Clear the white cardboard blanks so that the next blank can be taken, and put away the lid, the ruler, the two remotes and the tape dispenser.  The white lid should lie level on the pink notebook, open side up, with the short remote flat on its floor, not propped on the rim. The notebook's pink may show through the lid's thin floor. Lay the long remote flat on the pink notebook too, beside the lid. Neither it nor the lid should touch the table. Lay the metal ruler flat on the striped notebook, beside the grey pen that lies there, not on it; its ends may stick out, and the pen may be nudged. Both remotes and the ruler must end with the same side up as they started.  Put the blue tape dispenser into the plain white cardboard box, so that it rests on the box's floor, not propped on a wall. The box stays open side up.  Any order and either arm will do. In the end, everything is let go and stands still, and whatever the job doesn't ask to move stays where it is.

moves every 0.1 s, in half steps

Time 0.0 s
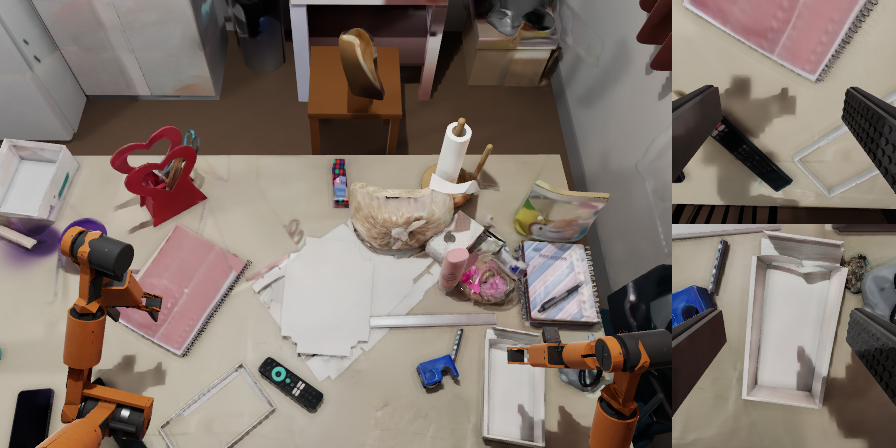C561 R593784329499596527600503495072e611768268 L393784351499600499600501500072e386756298

R484506502500514500500 L486508496503522499500
R468510506500528500500 L471512493507546500500
R449514505500538500500 L459518486508560498500
R438518508500548500500 L456522479509570497500
R431522508500552500500 L461524472508574495500
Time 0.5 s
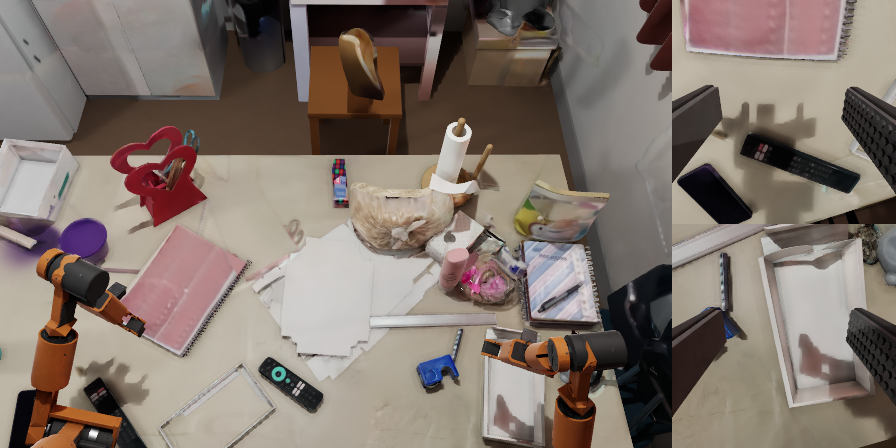C561 R583789329509596525592501461072e598770269 L385789348503600505586500449072e371758289

R431522508500552500500 L466524468508574495500
R431522508500552500500 L469524463507574493500
R431520508500552500500 L472524458505572492500
R429522507498552499500e415492510 L473524454505572492495e437494436
R429522507497552501500 L476522449504574491495e444490440
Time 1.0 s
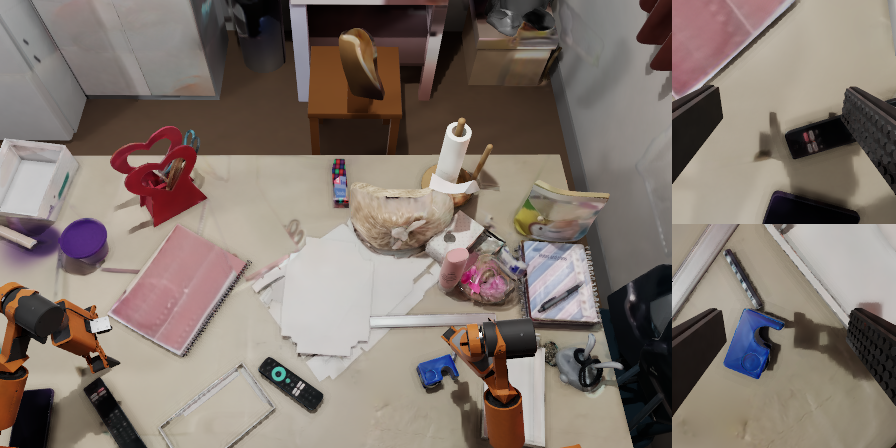C561 R565795330521596516560500420072e574771271 L378795338515599506530501404070e351757273

R435520508499550502500 L482522446500572488494
R436520507500548500500 L482522443500572488500
R449516505498538499500 L485522438498574489500
R462510504499526502500 L486520436497572491500
R479504503501512503500e497494512 L486520434495572490500
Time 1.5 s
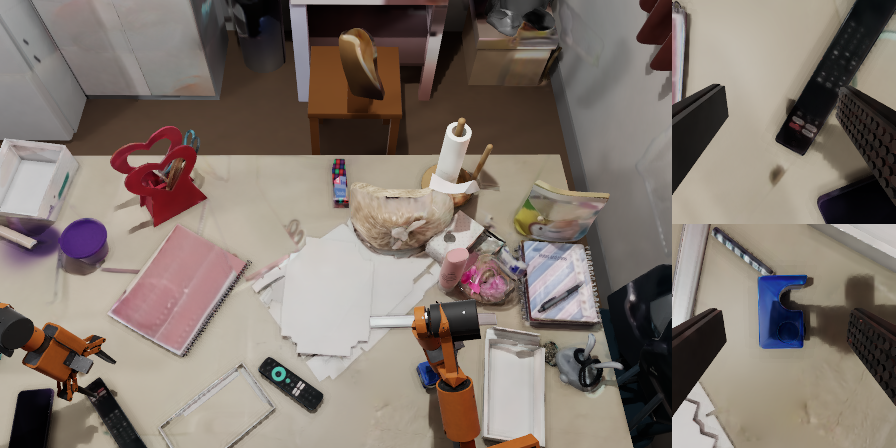C561 R551799331526596508528500404072e558767272 L374802322525596490459501409067e338752262

R493500503e518498516 L486520429492572490500
R502500504 L487514442493558493500
L489510455495544497500e491492496
L495504475498524499500e499500497
L500500493
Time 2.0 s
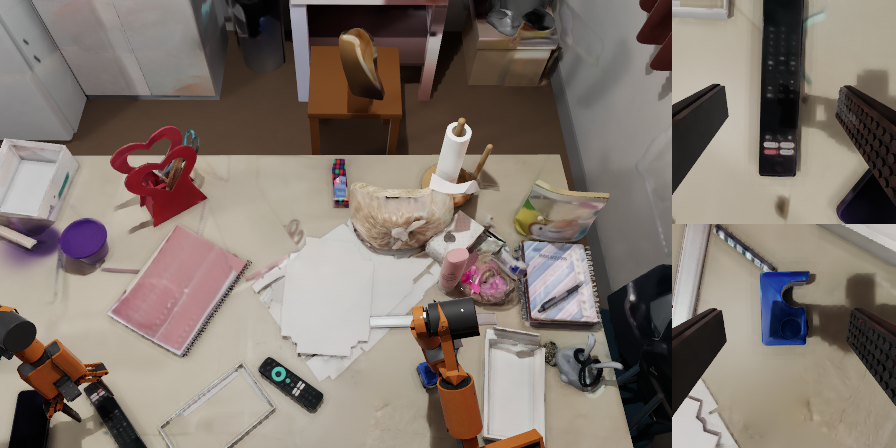C561 R551799331526596508528500404072e560767272 L371805311522595476426500433067e334749260

hold
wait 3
R497536501 L503528499498500499500
R494572501498498499500 L506560499497502498500
R495584497 L507570497
R496586500 L506568499
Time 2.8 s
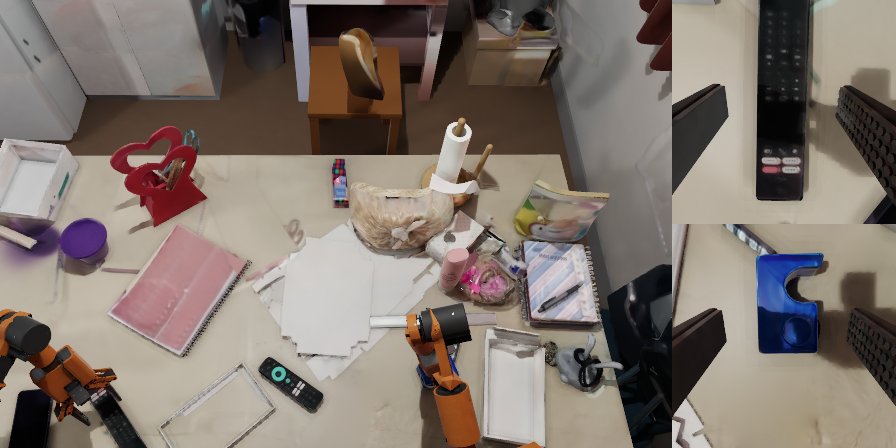C561 R550813332526596507529500404072e561770267 L372817310523594475425500434067e336751258

R498568499e523514479 L503552499
R499548497e525510490 L501536498
R500530500 L501524498
R502520501 L500518500
R500510500500498500467 L500510500500502500463
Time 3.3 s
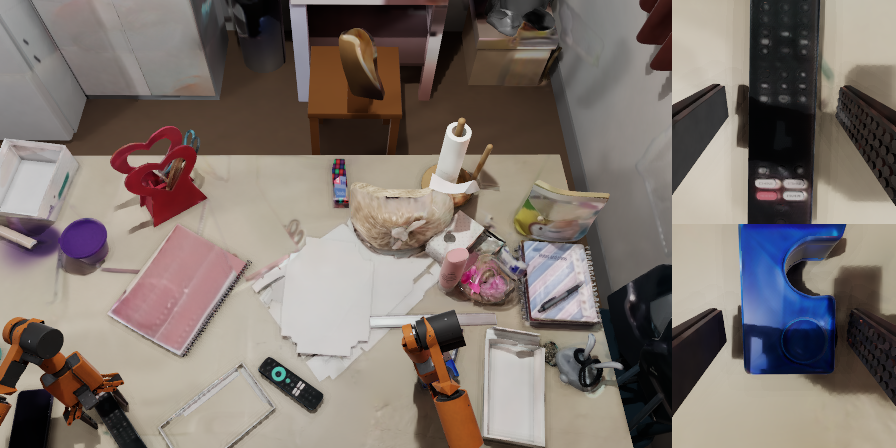C561 R550824332526596507529500404069e564772264 L372825310523594474425500434061e338754257

R500502500500498500467 L500502500500502500463
R500500500500500500475 L500500500500500500474
R500500500500500500491 L500498500500500500488
R500500500500500500491 L500498500500500500488
R499500502500500500491 L498500499499500502488
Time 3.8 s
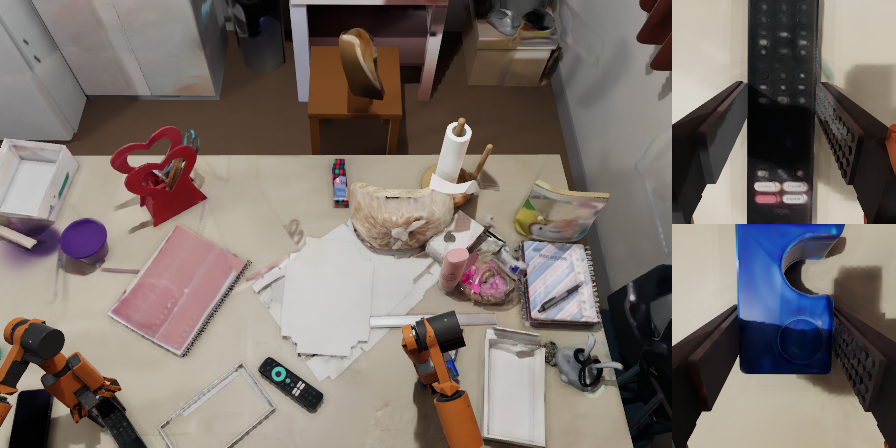C561 R550824332526596507529500404050e564772264 L373825310522594474424500435043e338754257

hold
hold
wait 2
R500482500 L501476503
R497466501 L501452506500498500490
R509446497500488500490 L506446547501470498490
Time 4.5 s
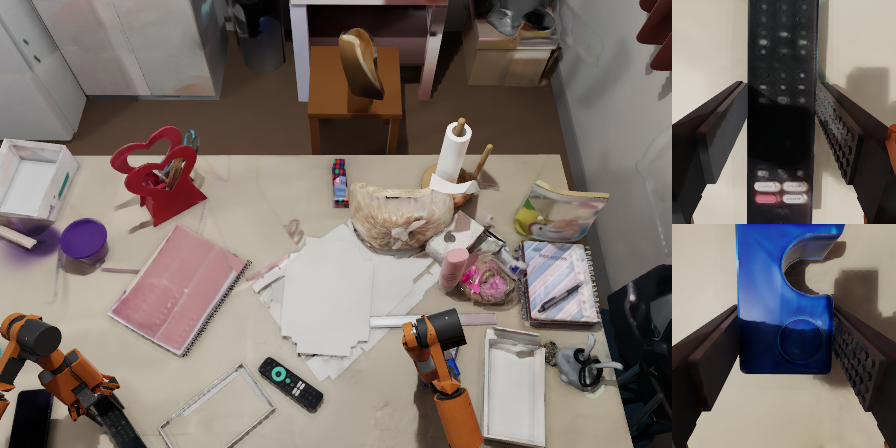C561 R550819331526596508532499405050e566772264 L373819312523594475428499431043e338753259

R523430491500478500490 L506446587500446500490
R553452480503462499490 L508470610500434500490
R582476469503446499490 L510492621503426499490
R593488462500442500490e626520462 L511502619503426499490
R595490464500442500490e634510458 L511504616501424498490
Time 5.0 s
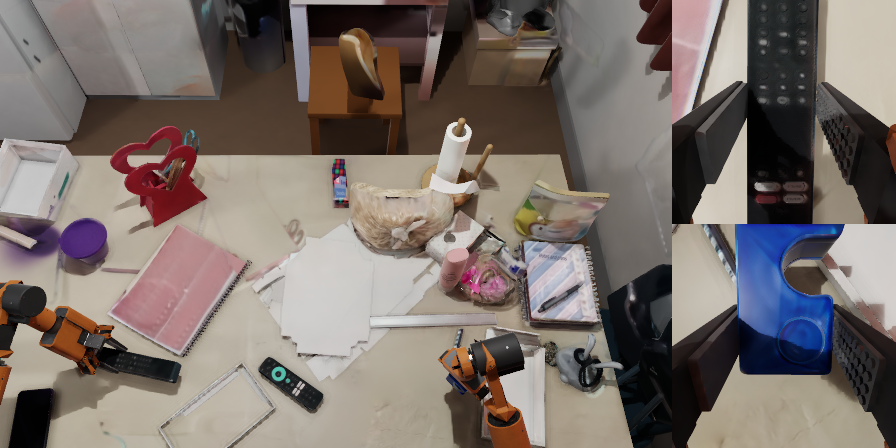C561 R565809326520596518567500425050e584775261 L375815338533594492480499402043e345755270

R595480464501444498490 L511498612501424498490
R596474462498444499490 L509494608500426500490
R595476464500444500490 L510486614502426501490
R598482463500446500490 L511480616502426501490
R568530472498466499490 L510482618502426501490
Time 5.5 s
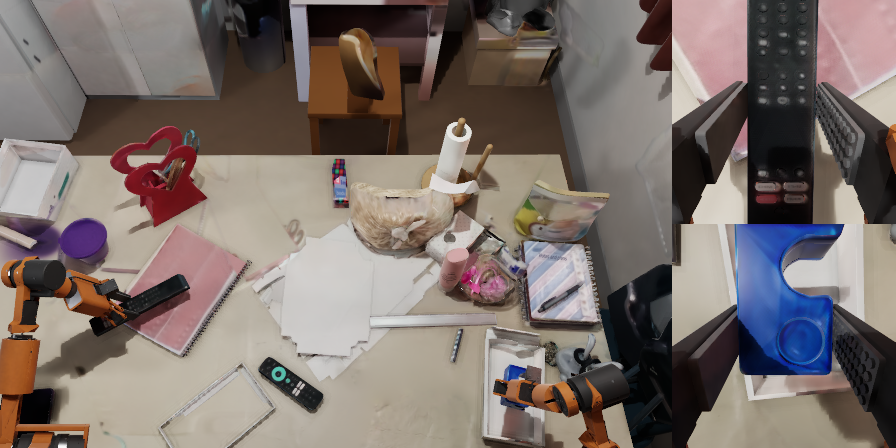C561 R591805316507596525597500474050e620771245 L377812372528594519558499419043e362758283

R532574487500486500490 L510484621502426501490
R511572490500492500490 L509514601502440501490
R505558496 L510540580503454499490
R503540499 L505548541500476500490
R501530498 L502544511
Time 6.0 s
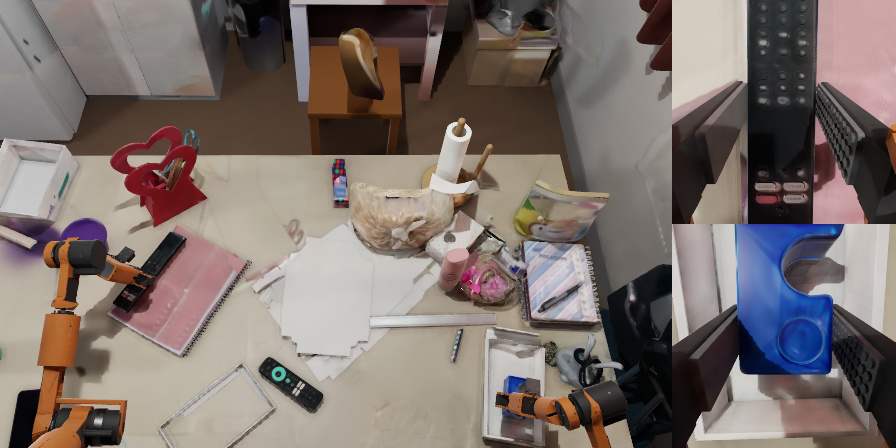C561 R594820314505597526598500479050e625770232 L379819392517594529587500450043e375757293

R498522499 L501532503
R500516500 L500524500
R500508500500500500516 L500512500500498500515
R500502500500500500516 L500502500500498500515
R500500500500500500513 L502500501500500500512
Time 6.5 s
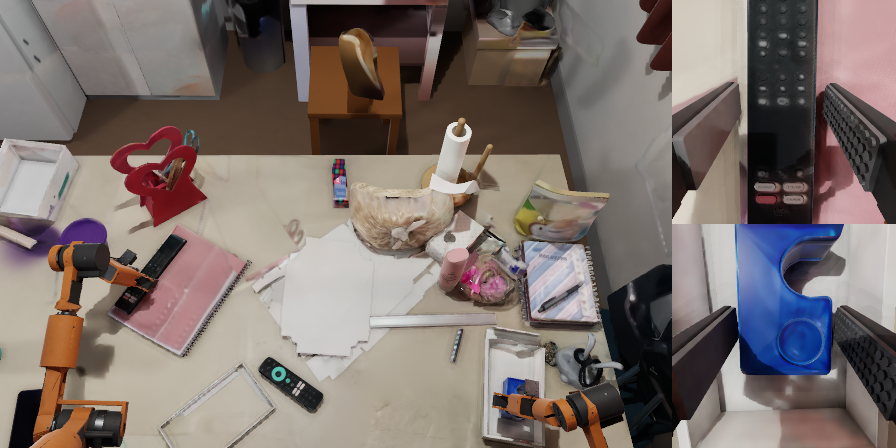C561 R594823314506596526598500479061e625770230 L379823392516594530587501451054e376758292

hold
hold
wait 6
R500484500 L500478500
R500466500 L501458498
R489448517500510500500 L519444474499504502500
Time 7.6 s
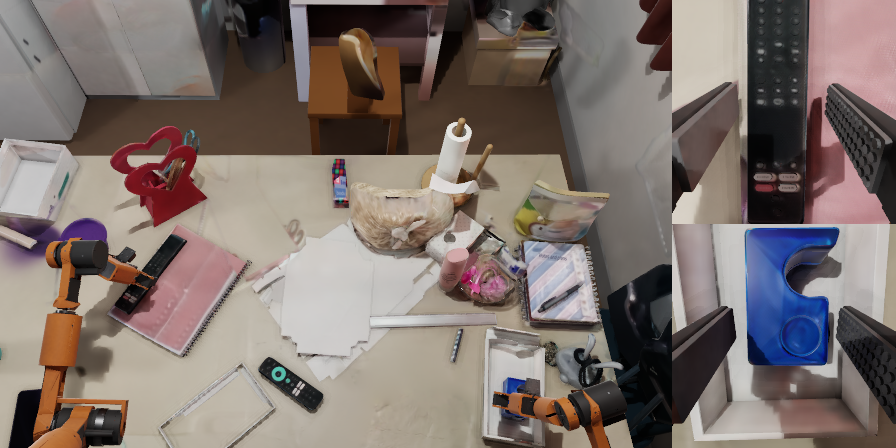C561 R594818314506597525597499478063e623770234 L380817391516594530587501450055e376758292

R478436531500520500500 L538436448496508502500
R456458557499536502500 L555458426495512504500
R440484578499550502500 L571486408492514505500
R431494589500554500495 L574496403492514505495
R434500588500556500495 L571502401492514505495
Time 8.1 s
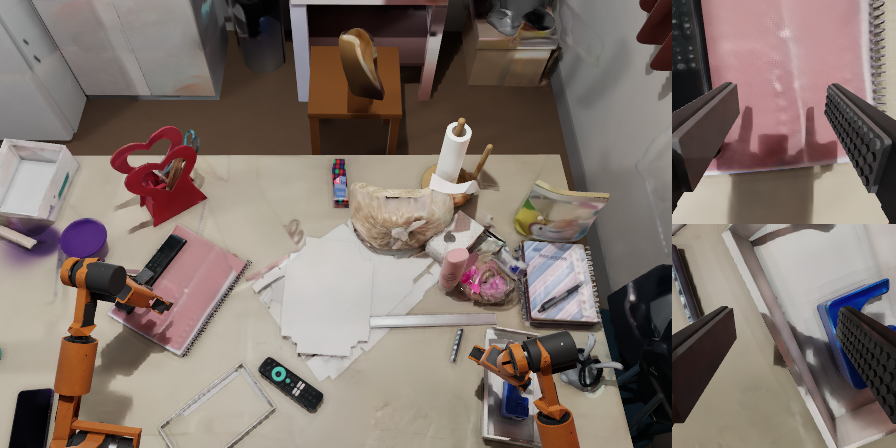C561 R583811330515597521582499443063e603774258 L394809372516596523582501442055e381764285

R435500586500556500492 L573500404491516506492
R435498582499558502495 L573500402490516508495
R437494579499560502494 L573492404489518510493
R438494574499558502500 L572488403486518510495
R442492572501556503500 L571486405487520513500
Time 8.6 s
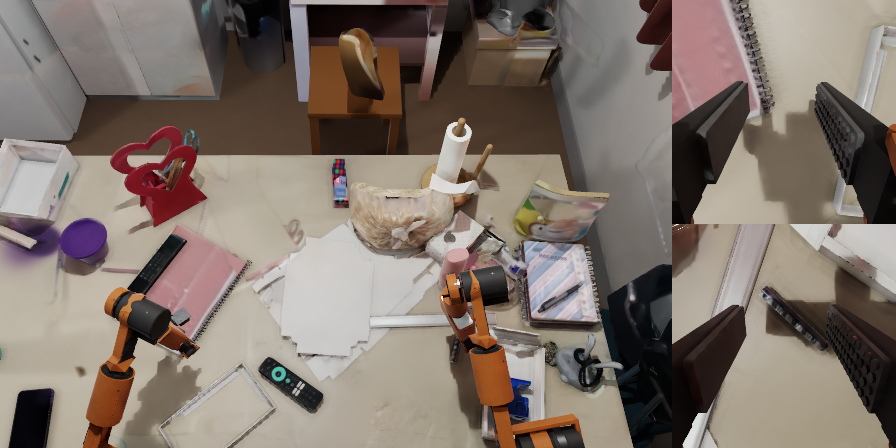C561 R565812353523597507532499405052e574764283 L416807343509599510570500429043e392771276

R444494569500556500500 L574482407486522515500
R455496555500544500500 L558488425489516514500
R465496539501530503500 L543494444492512509500
R483498520499516502500 L521498471495506504500
R497500505 L506498494
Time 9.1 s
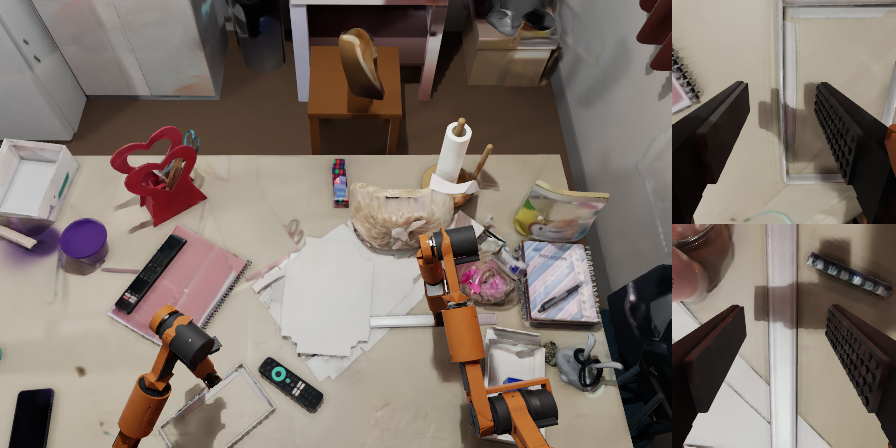C561 R557811364524597500502499400051e562753295 L428805328501600501561500421043e402772274

hold
hold
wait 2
R499524502501498498493 L494532494504498498489
R496548502501498498493 L490564489506496494489
R497554501500498500494 L491574487503498495491
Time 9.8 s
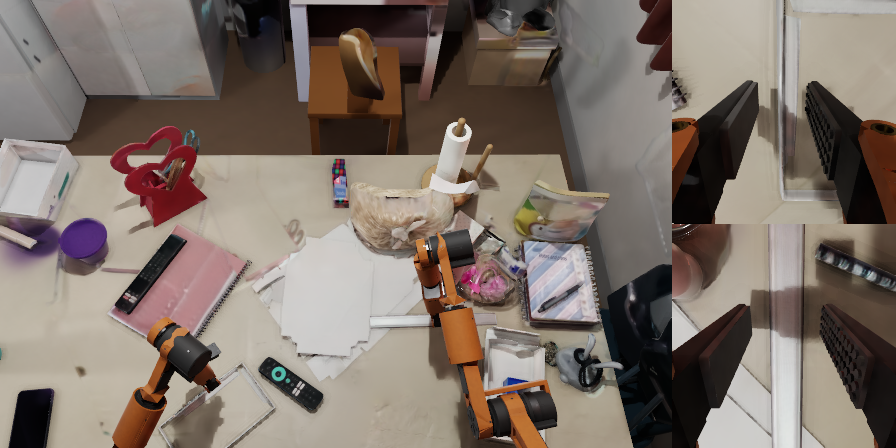C561 R556817364524597501503500400044e562754294 L427813327504600504563500422031e398775268

R497550501 L493574488502498497500
R500538500 L496556495
R500528500 L496540495
R500520500 L499526497
R500514500 L501518498
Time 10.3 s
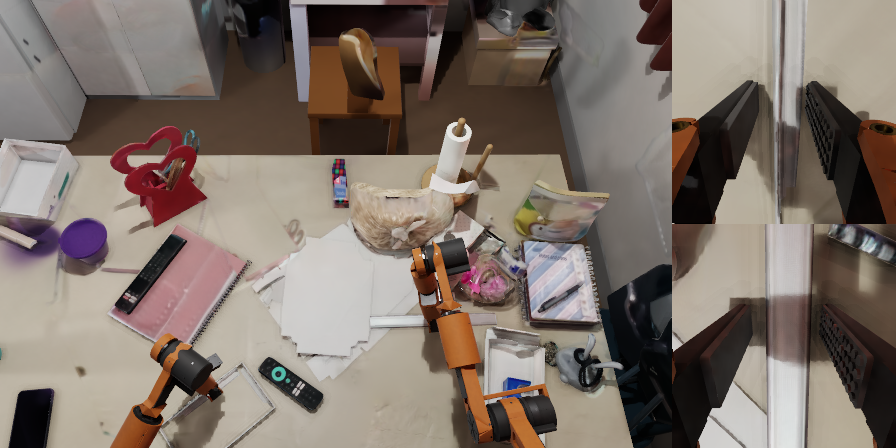C561 R556825365524597501503500400044e562755292 L426825326505600505564501423031e395777260

R500508500501500498472e512502503 L500510500500500500469
R500502500501500498472e512502503 L500502500500500500469
R502500501500500500482 L500500500500500500482
R500502500500500500490
R500500500500500500490
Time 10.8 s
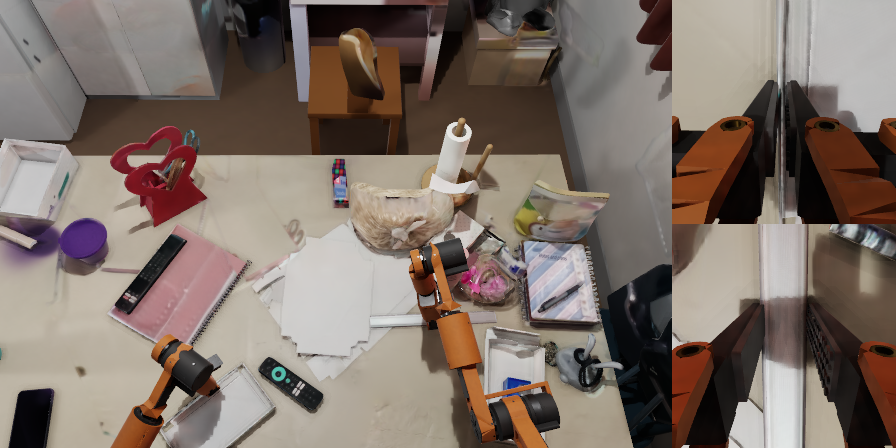C561 R555826364524597501503500400027e564756293 L426826326505600505564501423004e394777259

R500500500500502500490
R500502500
hold
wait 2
R501476498 L499480502
R502452497 L498458503
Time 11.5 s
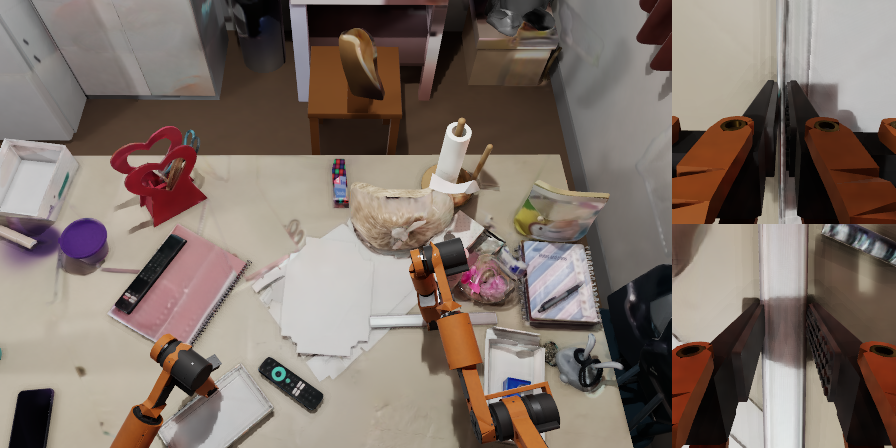C561 R555823364525597501503500400027e564755293 L425823326504600504564501423004e394776261

R529422495500498486490 L487444535500496500496
R554398497500496474490 L475438565502492501496
R581402504502496468490 L462456592504488500496
R602416511502494463490 L457482608504486500496
R618448524502488478490 L454492613503484502496
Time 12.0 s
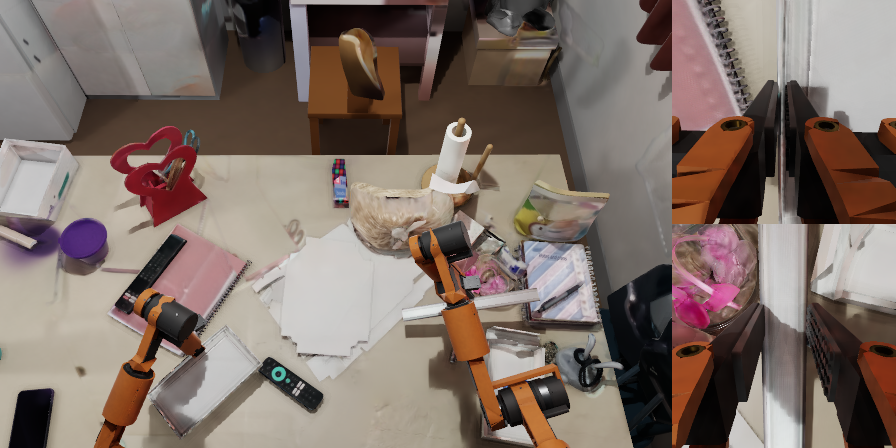C561 R575800365547588504509500400027e570753298 L417814347503600507571502430004e395770278

R625476535502482494490 L452496615503482502496
R626508545499476513490 L454494613502482504496
R618530552494472527490 L454490613502482504496
R622524555493472526490 L452484615504484505496
R621514556493470522490 L452482615502484504496
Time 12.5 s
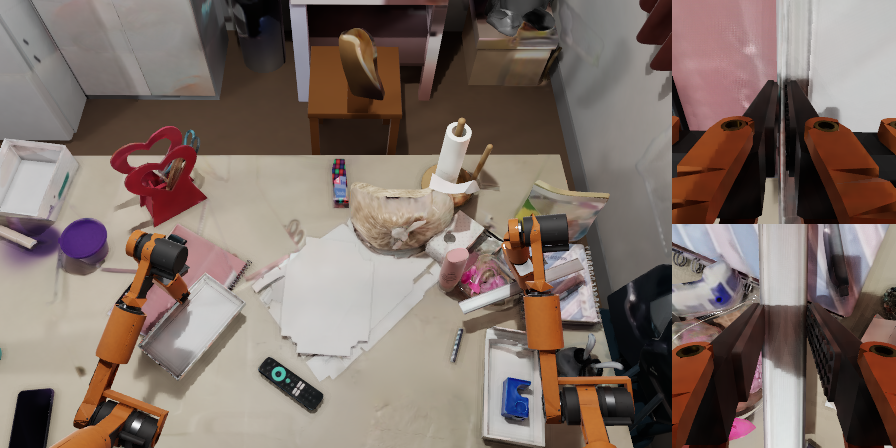C561 R607803378531594510535499406027e595752299 L404812377498600508581506442004e392757298

R625504557496470514490 L454490613503484502496
R625498557498472506490 L454496613503486502496
R598520547501478503490 L468524579502490501496
R580544535500484500490 L480548546502492501496
R544550516500490500490 L490548522
